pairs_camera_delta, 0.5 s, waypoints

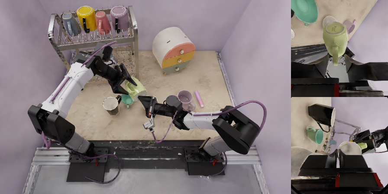R -28 11 774, -96 -15 26, -20 -33 -92, 6. L -74 -45 709, 61 29 74, 69 -66 -31, 57. Camera 858, 1 -49 -87

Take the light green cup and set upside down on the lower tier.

R: grip=-6 | L: position x=-1 y=-3 z=+5 rotation rx=+1.4 ry=-1.1 rz=+0.0 grip=-41
